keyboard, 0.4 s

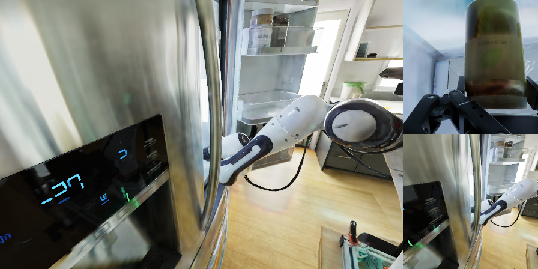R -56 502 735, -64 58 50, -64 -4 -77, 69. Camera 607, -1 43 90, 100 3 0

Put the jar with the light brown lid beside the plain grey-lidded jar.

> f12 x40
